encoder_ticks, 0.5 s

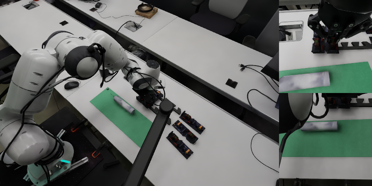R joints 3 46 -11 -107 16 151 -14, 613 -85 61, -1 1 -100, -7 -100 -1, 23. Camera 145 -435 977, 41 39 -82, 69 -73 0
2085,2570,1924,830,2227,3763,1889,23

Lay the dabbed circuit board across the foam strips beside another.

2061,2593,1936,855,2212,3766,1887,0
